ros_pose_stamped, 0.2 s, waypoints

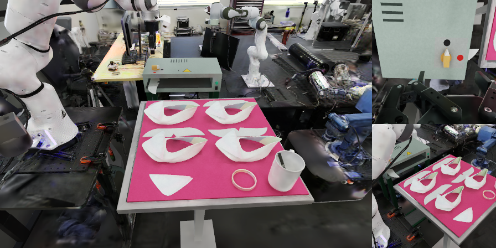R 385 494 224, -1 1 -100, 0 -100 -1, 88. Camera 531 -680 632, 2 78 -63, 100 -4 0
pose: {position: {x: 0.3849, y: 0.4940, z: 0.2236}, orientation: {x: -1.000, y: -0.001, z: 0.006, w: 0.005}}
gripper: {position: 0.0878}

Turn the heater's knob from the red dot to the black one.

pose: {position: {x: 0.3855, y: 0.4890, z: 0.2260}, orientation: {x: -1.000, y: -0.009, z: 0.001, w: -0.001}}
gripper: {position: 0.0880}
